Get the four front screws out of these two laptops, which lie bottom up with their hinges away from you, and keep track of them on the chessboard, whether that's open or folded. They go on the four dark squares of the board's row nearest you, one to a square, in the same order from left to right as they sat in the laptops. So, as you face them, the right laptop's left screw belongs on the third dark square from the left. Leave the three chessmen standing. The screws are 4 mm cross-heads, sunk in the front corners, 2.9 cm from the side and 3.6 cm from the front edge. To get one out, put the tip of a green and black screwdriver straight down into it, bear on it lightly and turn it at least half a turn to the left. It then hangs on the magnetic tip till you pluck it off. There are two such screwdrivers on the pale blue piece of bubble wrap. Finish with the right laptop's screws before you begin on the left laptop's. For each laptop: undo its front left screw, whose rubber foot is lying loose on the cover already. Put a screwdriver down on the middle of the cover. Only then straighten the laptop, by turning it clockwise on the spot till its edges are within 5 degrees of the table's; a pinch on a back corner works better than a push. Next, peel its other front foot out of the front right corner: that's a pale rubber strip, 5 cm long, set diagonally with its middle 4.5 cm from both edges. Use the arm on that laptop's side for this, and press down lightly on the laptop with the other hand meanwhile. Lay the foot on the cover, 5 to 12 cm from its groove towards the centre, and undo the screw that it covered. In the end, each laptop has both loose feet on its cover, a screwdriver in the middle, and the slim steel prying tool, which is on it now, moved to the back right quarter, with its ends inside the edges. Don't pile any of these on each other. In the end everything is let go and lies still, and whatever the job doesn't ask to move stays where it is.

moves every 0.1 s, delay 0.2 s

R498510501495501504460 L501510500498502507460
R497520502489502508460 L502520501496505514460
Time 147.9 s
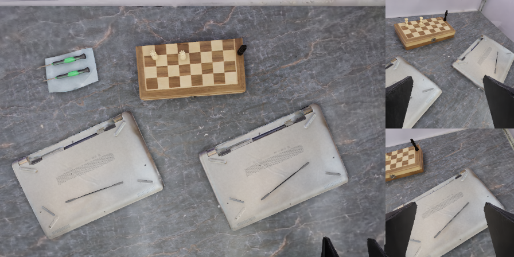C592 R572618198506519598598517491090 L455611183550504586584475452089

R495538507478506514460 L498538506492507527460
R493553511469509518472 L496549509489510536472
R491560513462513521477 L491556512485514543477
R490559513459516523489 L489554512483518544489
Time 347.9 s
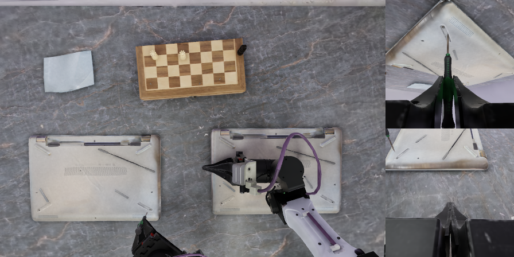C592 R503670218400504500500499600000 L471660187481596519430500428012

L507499503
L507499503
L507499503
L506499502
L506499502
L505498502
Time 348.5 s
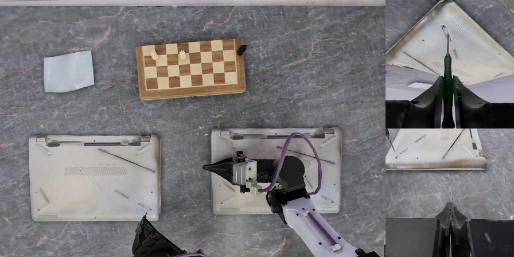C592 R503670219400504501501499600000 L471660187480596520430500428012

L504498502
L502498501
hold
hold
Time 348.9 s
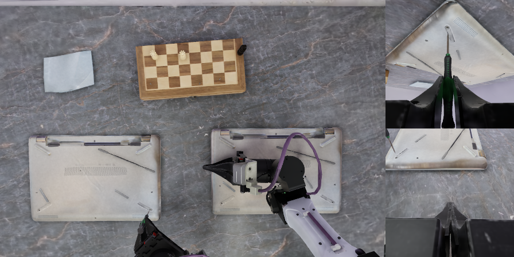C592 R503670219400504501501499600000 L472660187481596521430502429012

hold
L501501499
L502502499
L502504499
L502506499
L500506499
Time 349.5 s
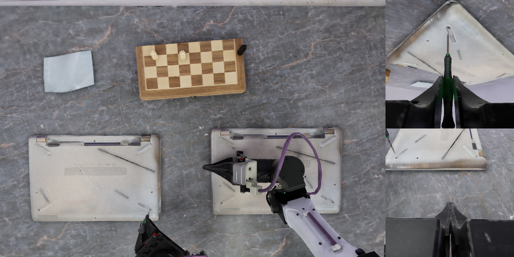C592 R503670219400504501501499600000 L473660187481596521429502429012

L499506499
L497505498
L496505498
L496505498
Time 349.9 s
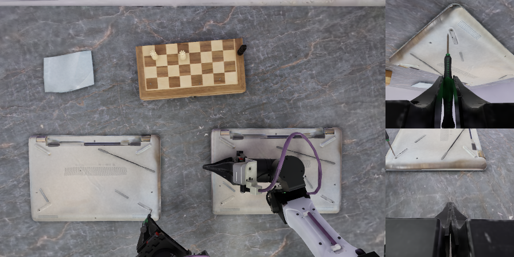C592 R503670219400504501501498600000 L474660188483596522429503429012

L495505497
L495505497
L495505497
L495504497
L497503498
L498501499
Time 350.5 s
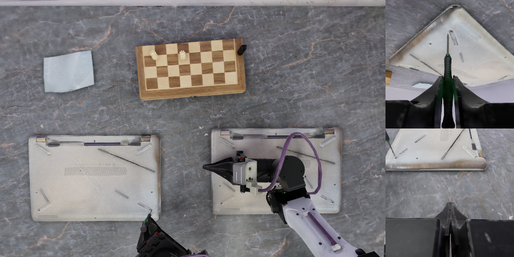C592 R503670219400504501501498600000 L473661187482596521429502429012

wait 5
L500501500
hold
L500502500
L500502500
L501502500
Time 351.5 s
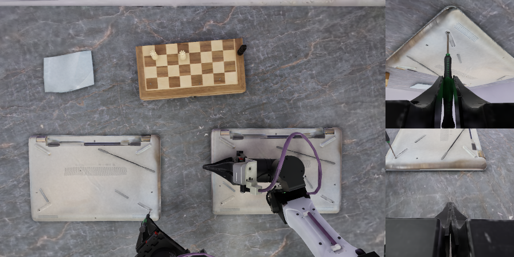C592 R503670219400504501501498600000 L473662187481596521429501429012

L501503500
L501503500
L501504500
L501504500
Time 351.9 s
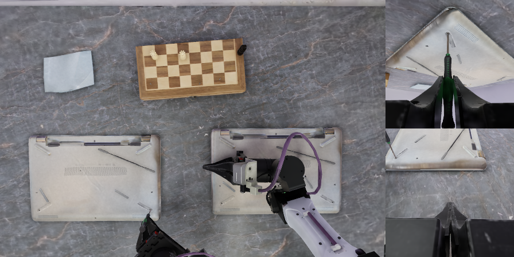C592 R503670219400504501501498600000 L473662187481596521429502429012

L500505500
L500505500
L500505500
L500505500
L499505500
L499505500
L499505499
L499505499
L499505499
L499505499
L499505499
L499505499
L499505499
L499505499
L499505499
L496505497498490501490
L493504495498481501490
L494504494498466501490
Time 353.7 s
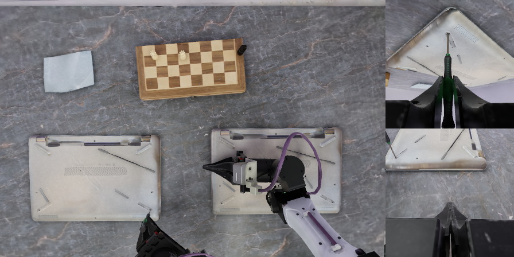C592 R503670219400504501501498600000 L473662187481596522429502429012

L496503494497454502490
L497503494496446502490
L498502494496441500490
L498502495496440500490
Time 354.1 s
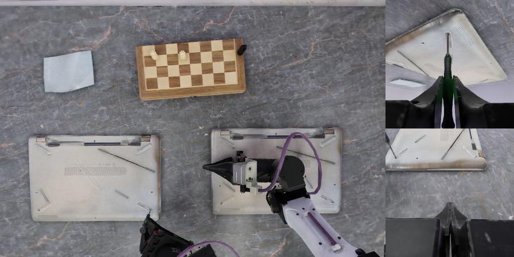C592 R503670219400504501501498600000 L473663187476595518451504413012

L499502495496439500490
L501502496496439500490
L502502496496439499490
L502502497496439499490
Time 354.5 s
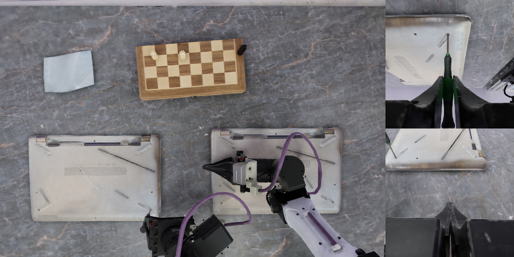C592 R503670219400504501501498600000 L473663188472596503503504400012

L503503497497440499490
L504503499497440499490
L505504500497440499490
L506504501496440499490
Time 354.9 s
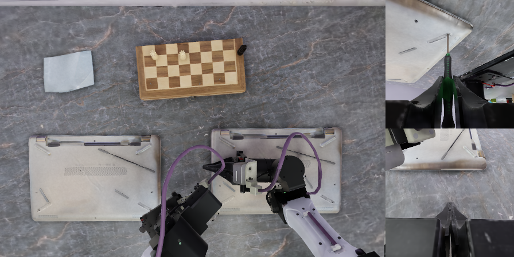C592 R503670219400504501501498600000 L472663189476596489555504417012

L506504502496440499490
L507505503497440499490
L507505504498440498490
L506505503498440498490
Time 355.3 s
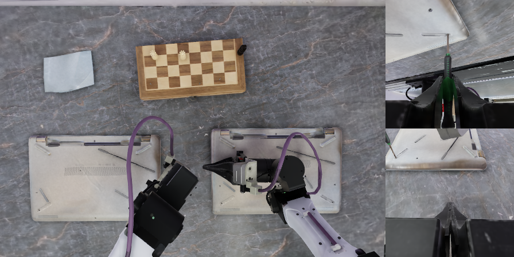C592 R503670219400504501501498600000 L472663189487597477591503459012

L505505503499440498490
L504505504498442498490
L503504503498444499490
L502501503498450499490
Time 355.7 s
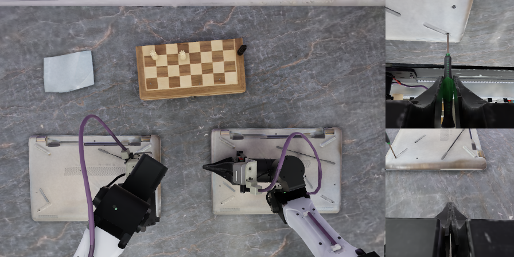C592 R503670219400504501501498600000 L471662189502596474599502515012

L501497502498456500490
L500492501499464500490
L499487500499469500490
L499486499500477499490
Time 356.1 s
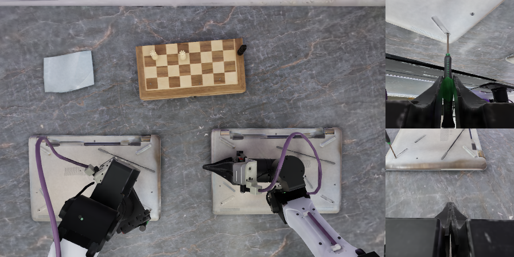C592 R503670219400504501501498600000 L470662189514596477581502558012

L498484499500484498490
L499486499500490498490
L500488500500494497490
L501490499500496497490
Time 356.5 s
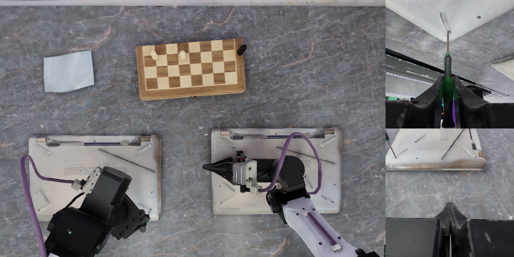C592 R503670219400504501501498600000 L470661189517597480568503573012

L500490499500498497490
L500490499500498497490
L501490499500498497490
L501490499500499497490
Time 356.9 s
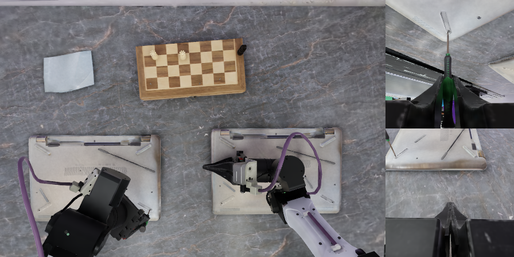C592 R503670219400504501501498600000 L470661189517597481566503575012

L501492499
L501495499
L501497501
L501498502
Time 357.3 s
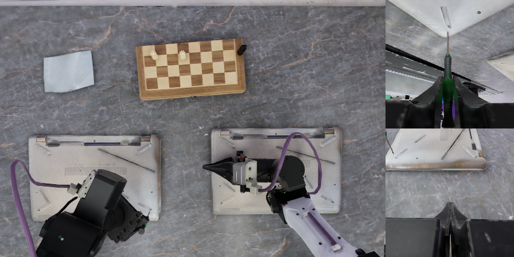C592 R503670219400504501501498600000 L470659188520596481565502576012

L501499503
L501499503
L501499503
L501499503
L501500502
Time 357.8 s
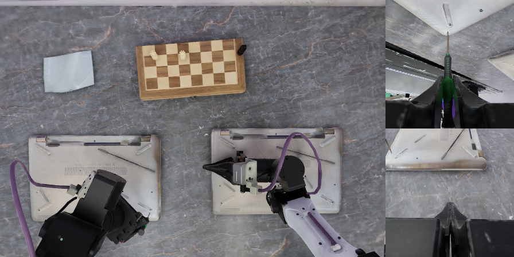C592 R503670219400504501501498600000 L470659188520596480565502576012

L500500502
hold
hold
hold
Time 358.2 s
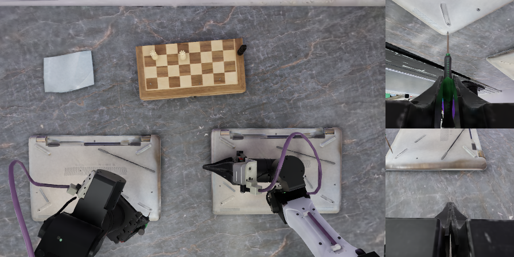C592 R503670219400504501501498600000 L470658188520596481565502576012

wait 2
R495503498498499498514 L499500501504507494490
R491506497496499495514 L499500502508514488490
R478505494495496491513 L492499501516524479490
R467501493496494487500 L486499497522531473490
R454496489498491484500 L480500494528537469490
R449494486500490481500 L479500497533540467490
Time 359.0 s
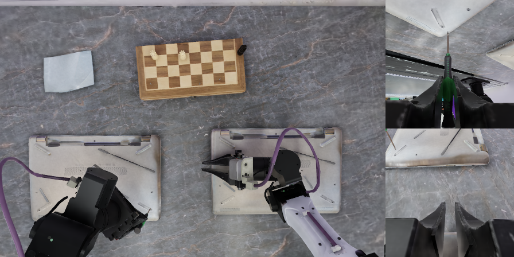C592 R501673219400508499499503600014 L468658190528595486572489568012

R451500484500489477500 L480502500537542469490
R453506482499489474500 L481504502540542470490
R455508481500488472500 L483504504543541473490
R456514480500487470500 L484503506546540475490
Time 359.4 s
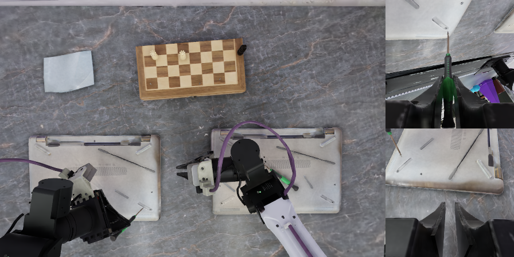C592 R484668216403523487487501599014 L458658188550587499581454536012

R459522481500487470500 L485503508549539478490
R461526481501487471500 L486503510552537480490
R470520485502490479500 L487505511554535482490
R475513490503493487500 L487505513555532483490
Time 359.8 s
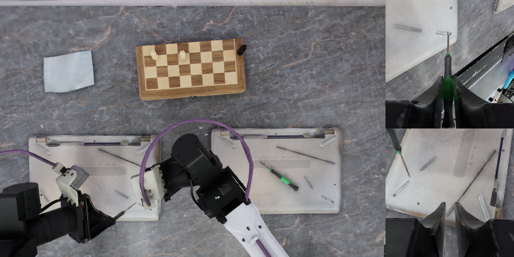C592 R466665214413543478474497597014 L450659191567573511574434488012

R490510492501496492500 L489505515556530485490
R497509496500498495500 L491506517557527487490
R500509496500499496500 L494510517556525488490
R500509496500499497500 L496512517555522489490
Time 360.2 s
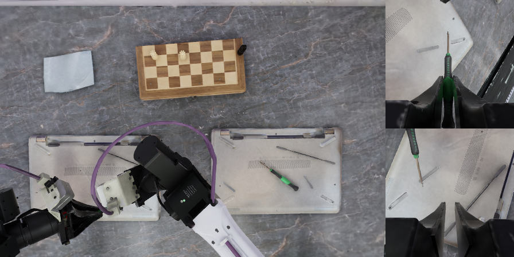C592 R458667212420554473467498594014 L442661196579556525556450434012

R498508497 L498511516550518490490
R498507497 L500510515546515491490
R497506497 L503508509533510491490
R497504497 L505507503521505492490
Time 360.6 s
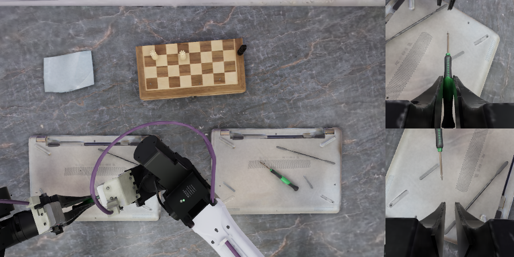C592 R459668212421555473467498594014 L438665201586541530541480411012

R497500497 L507503498510502492490
R498498499 L508500495505501493490
R500498500 L508500496502500493490
R500498501 L507500495500500493490
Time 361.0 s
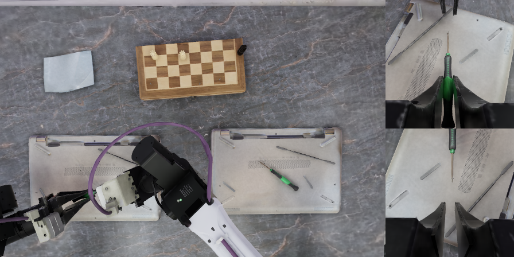C592 R458670210422556473466499594014 L437667204589533532534500406012

L507501495498499493490
L507501494498499493490
L507501494497499493490
L505501496498499495490
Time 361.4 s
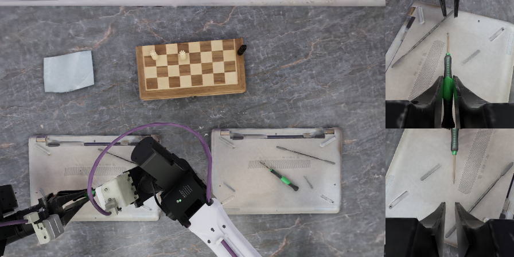C592 R458669210422556472466499594014 L437667204589531533534502406012

L502500499
hold
hold
hold
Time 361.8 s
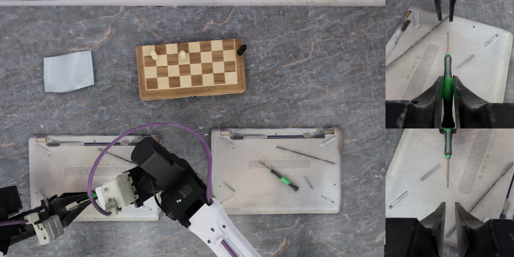C592 R458669210422556472466499594014 L439667203591527533534499406012

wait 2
R499499500
R496499500
R491499498
R487500496
R483502492
R481506489
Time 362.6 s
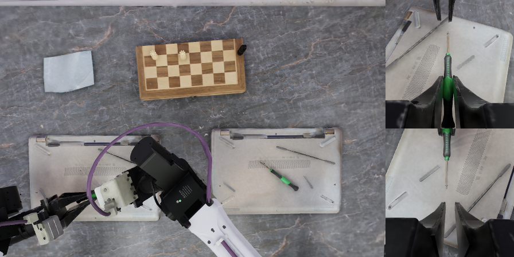C592 R457668211421556473466497594014 L439667203591527533535499406012

R483508491
R487507494
R492506497
R495505499
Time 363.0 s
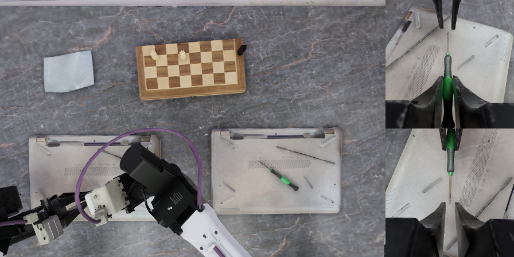C592 R453668208422556472465498594014 L439667203590527533535499406012

R495505500
R496505499
R496505499
R496505499
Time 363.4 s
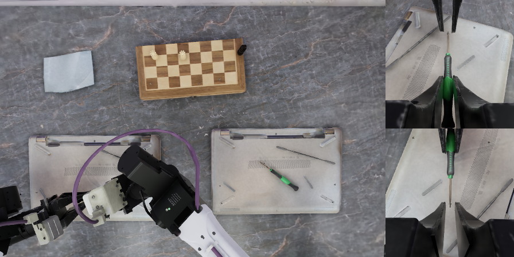C592 R452668208422556473465498594014 L439667203590527533535499406012

R497504499
R499502500
hold
R500498501
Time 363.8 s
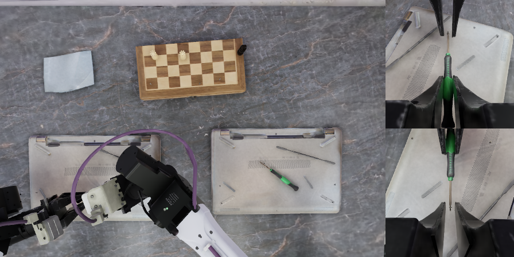C592 R451670207422556472466499594014 L439667203590527533535499406012

R500498501
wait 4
R501499500500500500495
R501499500500500500495
R501499500500500500495
R501499500500500500495
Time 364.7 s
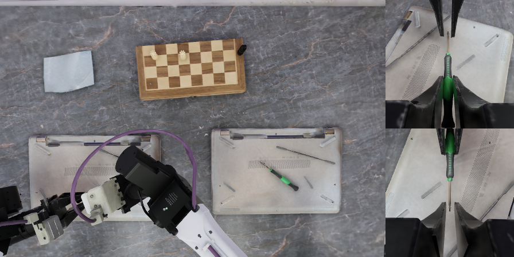C592 R451670207422556473466498594010 L439668203590527533534499406012

R501499500500500500495
hold
hold
hold
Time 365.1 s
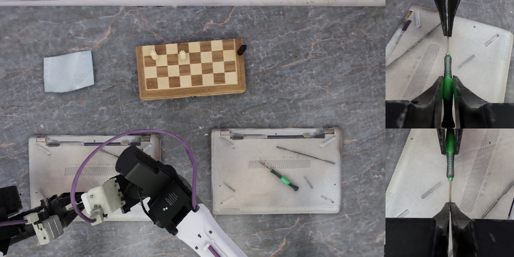C592 R451670207422556473466498594003 L439668203590527533534499406012

R500499500500500500509
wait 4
R503499500
R506499501500499500500
R512499504
R518499506500500500500
R525498518500507498500
R533497533499515496500
R542493558499530494500 L500500500500501501490
R550490582499542493500 L499501499
R555487600501551493500 L494506502498501503490
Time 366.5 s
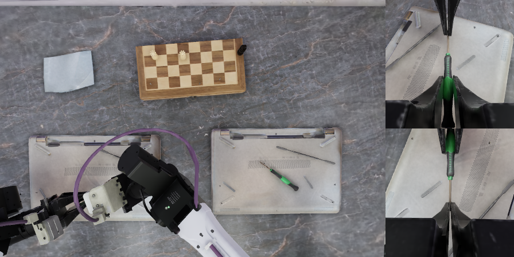C592 R452669209421555473467499595003 L439667203590527533535500406012

R549482597502552497500 L488508508499501504490
R540477588503551500500 L482512517500501505490
R533472585505550503500 L477513524502500506490
R534472587506551506500 L481512521503500505490
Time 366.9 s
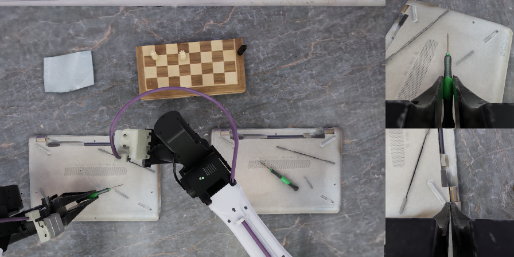C592 R470670238423563510514501599003 L437670203590529532534497406012

R539480589506552507500 L487511516503500503490
R540498581504546507500 L493509511504500502490
R538515569502540505500 L495508509504500502490
R525523545501526503500 L496505509505500502490
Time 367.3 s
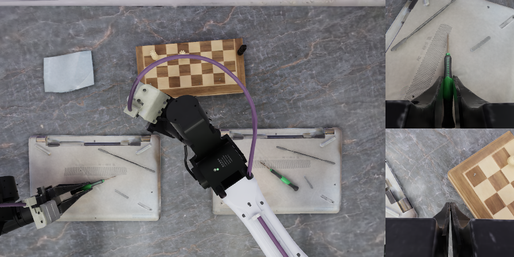C592 R478660262433557547555497583003 L433675207589533531534496406012

R513521528501516502500 L496503507504500501490
R505514517503508502500 L497502506503500501490
R500510512503505502500 L498501505
R500508510503503502500 L497500505503500501490
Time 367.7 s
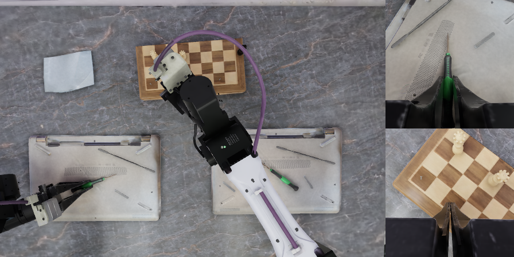C592 R486667275446558561574499567003 L432676207589533531534496406012

R501512507502503501500 L498500505503500501490
R501515505 L498500505503500501490
R502516504 L498500505503500501490
R503518503 L498500505503500501490
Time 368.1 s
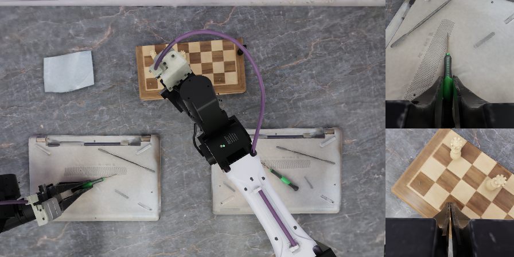C592 R486666277445555563575499566003 L432676207589533531534496406012

R503518502 L498500505503500501490
R503517502 L498500505
R503517502 L498500503
R503517502 L499500502
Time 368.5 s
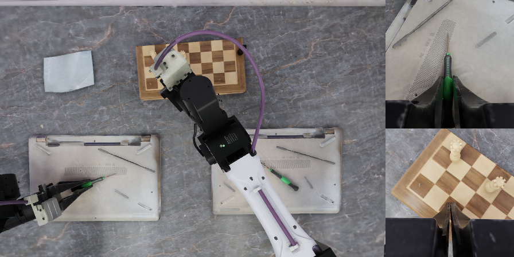C592 R485666277445554563575499566003 L432676208589532532535498406012

R503516501
R502511501
R501505501
R500498502
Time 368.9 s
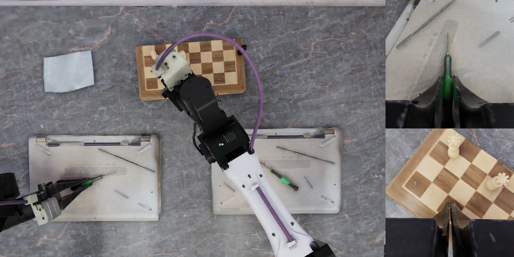C592 R486670277446555564576499565003 L431676209589532533534500406012

R500496501
R500497500
R500498500
R500498500
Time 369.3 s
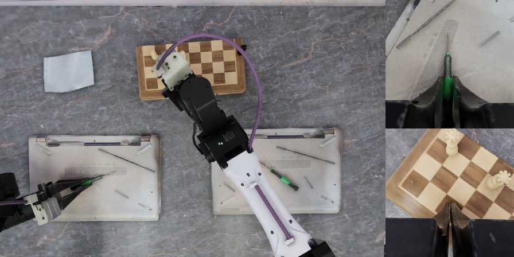C592 R486671278447555564577498564003 L431676209589532533534500406012

R500498500
R500498500
R500498500
R500498500
R500498500
R500498500500500500514 L500500499499500500515
R500498500500500500506 L500500499499500500515
R499498500 L500500499499500500514
R500498500
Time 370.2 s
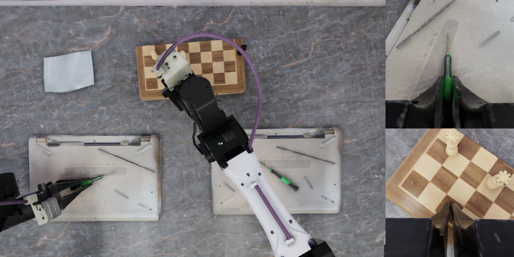C592 R486671278447555564577498564009 L431677209589533532534500406018

R500498500
R500498500
hold
L501496498
L502492497498500499500
R500498500499500500500 L501484497497499498500
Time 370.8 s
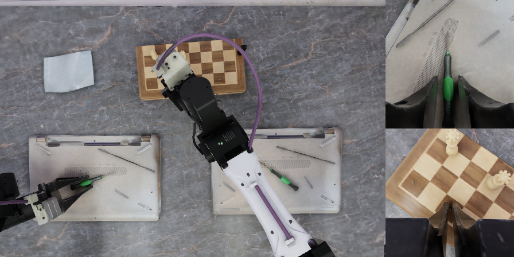C592 R486671277447555564577499564007 L431677209589533532534500406025

R500497499 L501476499497499498500
R501492500499501500500 L495467502498493499500
R503489499499502499500 L489461503499487499500
R508479498499509500500 L479458500500477499500
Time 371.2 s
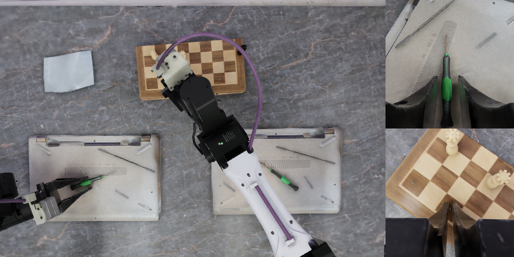C592 R486670277447556564577499564007 L431675209589533532535497406025

R513470496500515500500 L472460496501471499500
R519459485501525501500 L479472490501474498500
R521445475503532501500 L486480490502481498500
R513444468504527502500 L495491494501490497500
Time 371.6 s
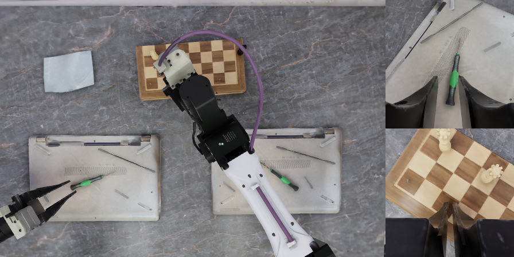C592 R489669277453559566581499558007 L424663208579535550554500416025

R504451470504519502500 L500499496499495496500
R503474480502511501500 L502501498500498497500
R507496488499507499500 L504502498
R509508492498505498500 L504502497
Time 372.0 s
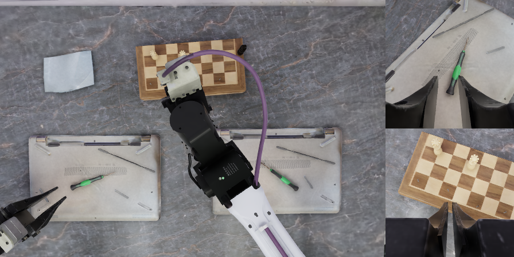C592 R492652271467554577592500540007 L421659206572535560564500423025

R508508493498503498500 L504502497
R506504494499503499500 L504500498
R504500495 L503497500
R503498496 L502496501
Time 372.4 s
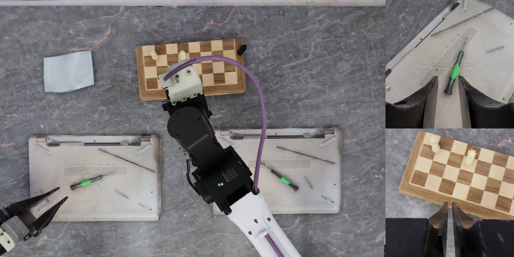C592 R493653269470555578593499536007 L421660206572535560564499423025

R501494498 L502495501
R499491499 L502496500
R498492500 L502498500
R498496500 L501499500
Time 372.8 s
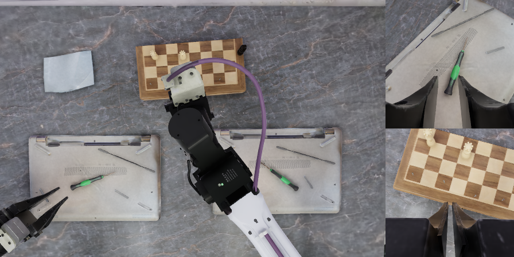C592 R495655268473557578594499534007 L421659206572534560564500423025

R498500500
R497503500
R498503500
R498502500
